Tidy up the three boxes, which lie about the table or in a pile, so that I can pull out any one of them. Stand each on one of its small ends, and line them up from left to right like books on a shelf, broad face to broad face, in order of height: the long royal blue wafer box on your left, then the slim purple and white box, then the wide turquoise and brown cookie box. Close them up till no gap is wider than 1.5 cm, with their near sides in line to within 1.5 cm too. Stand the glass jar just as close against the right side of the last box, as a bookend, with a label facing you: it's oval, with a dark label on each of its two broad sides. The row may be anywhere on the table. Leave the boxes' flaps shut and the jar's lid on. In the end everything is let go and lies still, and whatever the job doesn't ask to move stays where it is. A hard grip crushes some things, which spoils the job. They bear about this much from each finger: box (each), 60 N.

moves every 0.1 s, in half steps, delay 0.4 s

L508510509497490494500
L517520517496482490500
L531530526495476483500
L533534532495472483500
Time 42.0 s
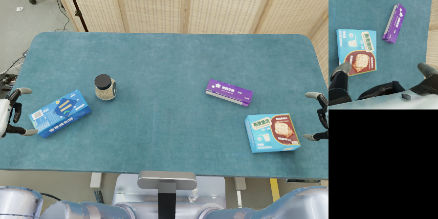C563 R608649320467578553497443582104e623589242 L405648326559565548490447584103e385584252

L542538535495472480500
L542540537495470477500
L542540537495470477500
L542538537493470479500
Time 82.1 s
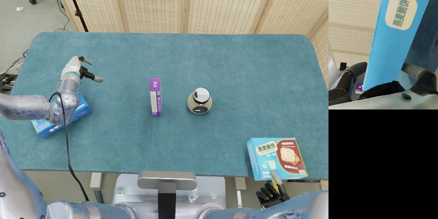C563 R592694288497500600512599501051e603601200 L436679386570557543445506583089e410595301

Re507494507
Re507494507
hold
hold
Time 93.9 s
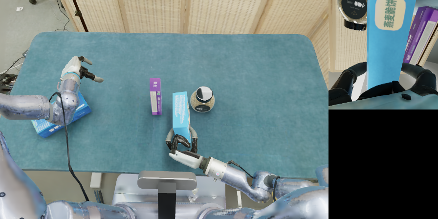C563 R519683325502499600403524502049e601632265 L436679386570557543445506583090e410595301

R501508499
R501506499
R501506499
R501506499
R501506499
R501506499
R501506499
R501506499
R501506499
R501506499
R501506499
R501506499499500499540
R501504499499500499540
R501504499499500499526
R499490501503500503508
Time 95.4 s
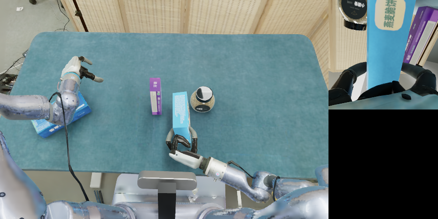C563 R519683325502499600403524502049e601632265 L436679386570557543445506583090e410595301

R499492501503500503505
R499494501501500501505
R497496500500500500505
R499498487500500500505
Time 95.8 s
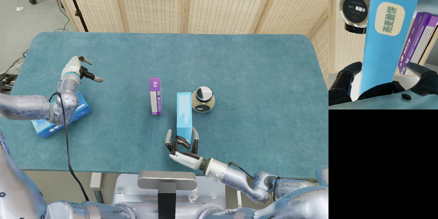C563 R519685324502501600403525502073e601632265 L436679386570557543445506583090e410595301

R502500476500500500505
R503484469487500504505
R505466470473502507500
R507456476467504509500
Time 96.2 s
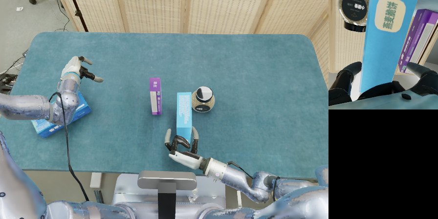C563 R519684324502500600403525502074e601632264 L436679386570557543445506583090e410595301

R509454480465504509500
R507454493465502509500
R503458503466502508500
R497466517469502508500e518454516
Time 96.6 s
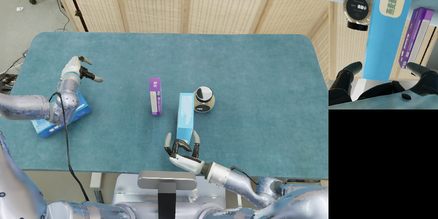C563 R519678318503512599402521500074e607627262 L436679386570557543445506583090e410595301

R495472527467504509500
R497480540470504507500
R498488544469504505500
R500494528483502503500
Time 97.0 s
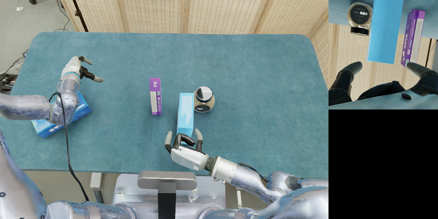C563 R520669317503538592401512498074e614615264 L436679386570557543445506583090e410595301

R498498524486502503500
R500506525479504504500
R501500530484504504500
R501500518490502501500
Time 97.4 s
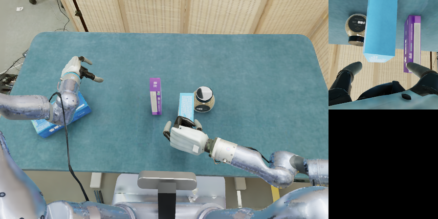C563 R519666324503558581400506499074e615607270 L436679386570557543445506583090e410595301

R501502516490500501500
R503504514489500503500
R501504516491500503500
R501504513490502501500
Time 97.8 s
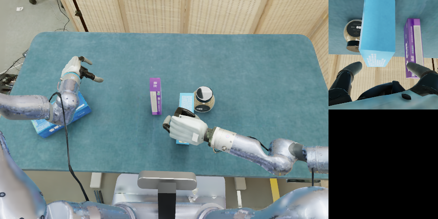C563 R519666328503567574400503501074e614604275 L436679386570557543445506583090e410595301

R501504513490502501500
R500502511493500501500
R500500506
hold
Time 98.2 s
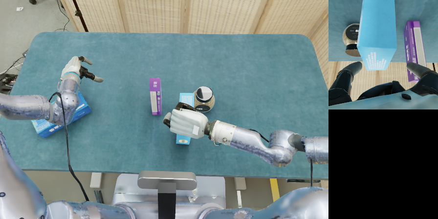C563 R519667332502573568400501502074e612600280 L436679386570557543445506583090e410595301

hold
hold
hold
R510500499500510500500
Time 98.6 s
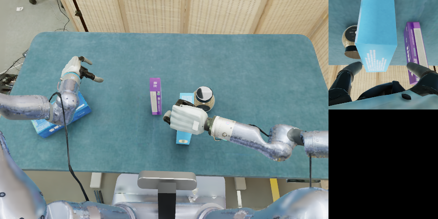C563 R519668333502576564400500502075e611598282 L436679386570557543445506583090e410595301

R523498498499518501500
R517520509494512503500
R508538528
R501532527
R496520515
R496512507500500500460
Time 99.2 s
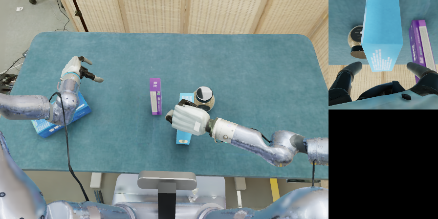C563 R522668334506576564400500509075e613601278 L436679386570557543445506583090e410595301

R497506503500500500460
R496502501500500500460
R499502501500500500460
R499502501499500501460
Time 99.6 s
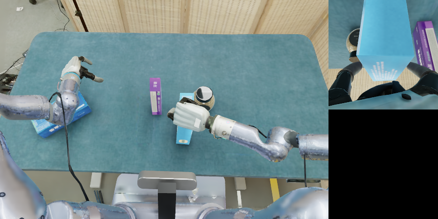C563 R523674338507577564400501510067e610603281 L436679386570557543445506583090e410595301

R500502500499500501460
R499502499
hold
R500486500
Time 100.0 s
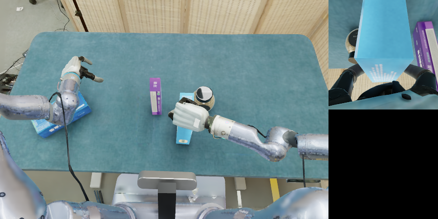C563 R523674339507577564400500510049e610604282 L436679386570557543445506583090e410595301

R500470500
R494454523504494510490
R488448545508488520490e481470532
R491462534511488511490
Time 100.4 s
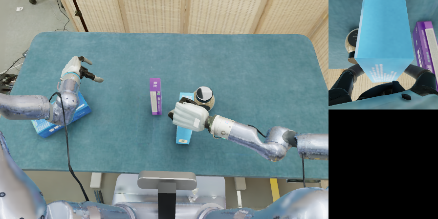C563 R523674339506577564400500510048e610604282 L436679386570557543445506583090e410595301

R493482507507494502490
R496494499
R499492501
R497490503
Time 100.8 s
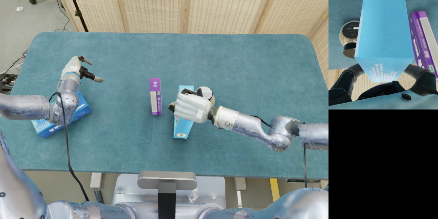C563 R522668343498577564400493506048e608599285 L436679386570557543445506583090e410595301

R497492503
R497494500
R499496501
hold
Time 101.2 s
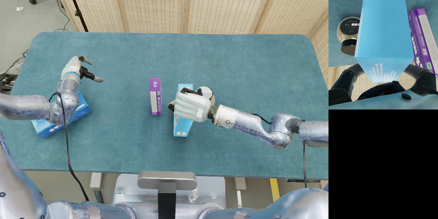C563 R522667344498576565400494504048e608598286 L436679386570557543445506583090e410595301

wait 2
R497488525503498503490
R496478551506496503490
R498482564506494497490
R498492564502494493490
R498498538503496494490
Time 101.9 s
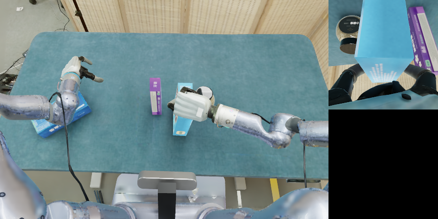C563 R522666345497576565400492504048e607597287 L436679386570557543445506583090e410595301

R497502531500498494490
R498512535496500493490
R499508542499502493490
R498508521
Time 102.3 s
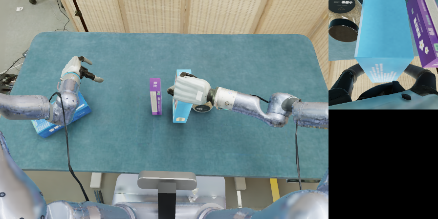C563 R521663356496575566400493501048e602594293 L436679386570557543445506583090e410595301

R498510516
R500512517497500497490
R500510517
R500508514
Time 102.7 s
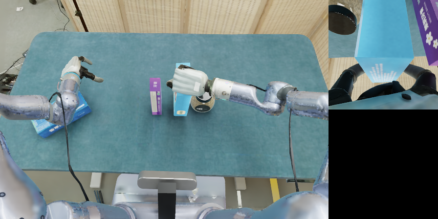C563 R521664363498576565400497501048e598593296 L436679386570557543445506583090e410595301

R500510511500502497490
R500508511
R498508513497500497490
R500506514
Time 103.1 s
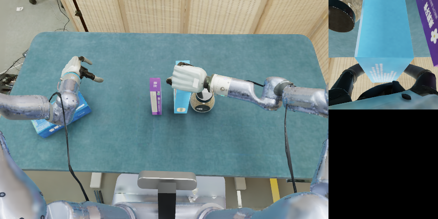C563 R521665367500576565400498501048e595593298 L436679386570557543445506583090e410595301

R498504507
R500504500
R501504499
R501504499
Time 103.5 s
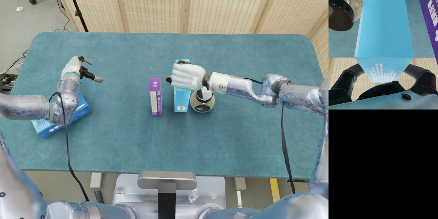C563 R521666370501577564400500502048e593594300 L436679386570557543445506583090e410595301

R501504499
R503504500
R501504501
hold
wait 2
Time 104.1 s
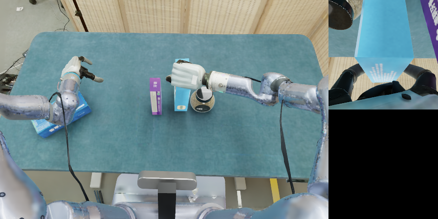C563 R521666370501577564400500502048e592594300 L436679386570557543445506583090e410595301

R506514500
R510524502
R510528499
R507520499
R504516499
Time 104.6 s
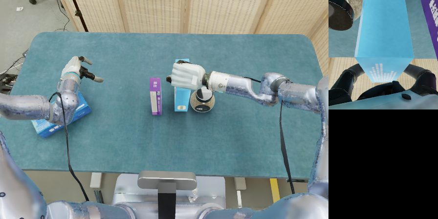C563 R521667371501577564400500502048e592595300 L436679386570557543445506583090e410595301

R506514500
R504516499
R504516499
R504516499
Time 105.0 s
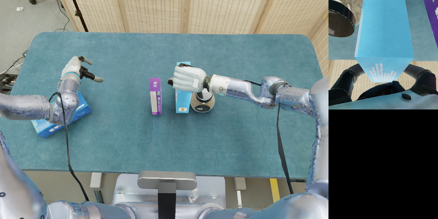C563 R522671371501577564400500502048e591598300 L436679386570557543445506583090e410595301

R504512501
R503508500500502500533
R503508497499502499533
R503508497497502500520
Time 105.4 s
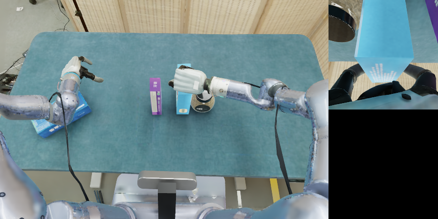C563 R523674371501577564400500502048e590601300 L436679386570557543445506583090e410595301

R504504499500500500507
R504504499500500500505
R501504499499500499505
R501504499499500499505
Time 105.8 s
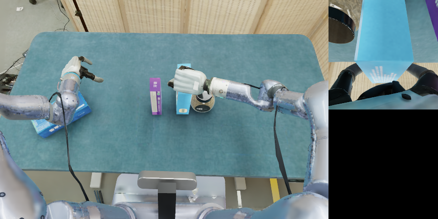C563 R523675371501577564400500502064e590602300 L436679386570557543445506583090e410595301

hold
hold
hold
hold
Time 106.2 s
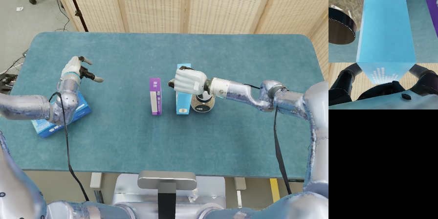C563 R524675371501577564400500502065e590602300 L436679386570557543445506583090e410595301

R499490493 L485504487491502511509
R500480486 L471508476481502521509
R503466477 L459510470478502527506
R505460470 L455512465477504528500
R522460476500508500500 L450512460474504528500
R540466486500512500500 L451512461474504528500
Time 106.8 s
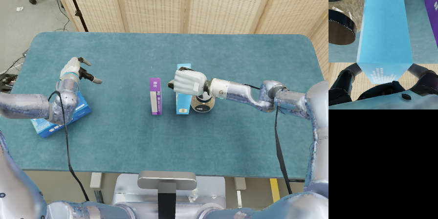C563 R523674369501577564400500501065e591600299 L434680384567563539445507583093e410593302

R561476497499516501500 L452512463477504528500
R565482501499516501500 L452512463477502528500
R569488505500516500500 L450512462476502529500
R568490509500514500500 L451512464477504528500
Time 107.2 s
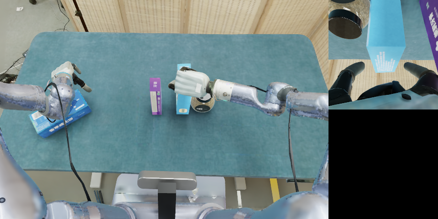C563 R524667364502577564400500503065e597594297 L425683377554580526445510583094e412586304

R569494511500514500500 L448514464477502528500
R571498512501514499500e526502472 L451518461476502529500
R569502514500516500500e523506472 L458516468478502527500
R566502517501516499500 L466516474481502524500
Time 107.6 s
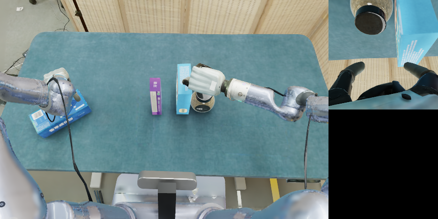C563 R538663364509577563401500514065e605589290 L413686367534594506446514583094e417582307

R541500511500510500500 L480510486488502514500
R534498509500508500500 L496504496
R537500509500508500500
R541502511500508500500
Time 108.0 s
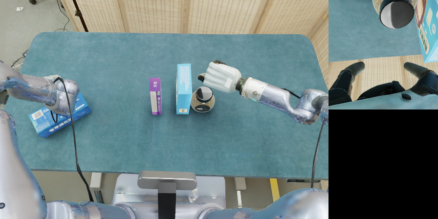C563 R550663366514577562403500523065e609589286 L404689360516598491445517582094e422582309

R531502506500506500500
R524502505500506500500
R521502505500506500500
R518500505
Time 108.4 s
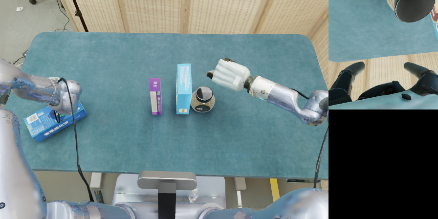C563 R559663368519577561405500530065e611589284 L402690359510598486444517581094e424584310

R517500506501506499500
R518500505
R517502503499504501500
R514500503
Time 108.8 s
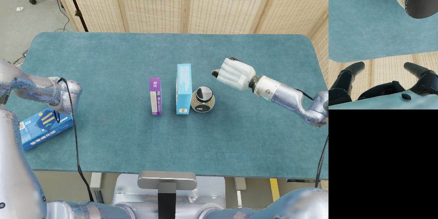C563 R563663369521577560406500533065e611589283 L402690359510599486444517581094e424584310

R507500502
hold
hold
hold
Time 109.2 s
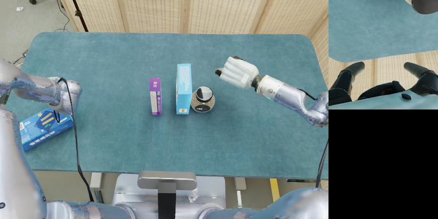C563 R566663370523577560407500536065e612589282 L402690359510598486444517581094e424584310

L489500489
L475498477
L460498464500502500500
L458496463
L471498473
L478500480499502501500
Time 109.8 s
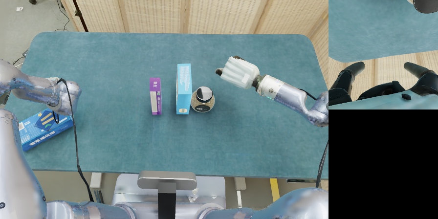C563 R566663370523577560407500536066e612589282 L401690357510598486444517581094e423583310

L479500478
L476500476
L479500481
L487500490
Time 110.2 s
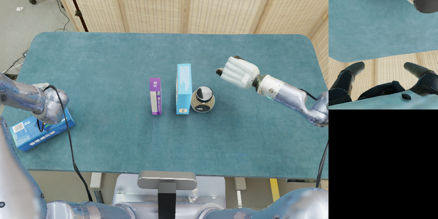C563 R567663370523577560407500536066e612589282 L394690352510599486445517582094e417581307

L490500490500502500500
L492500491
L487502487
L489502489
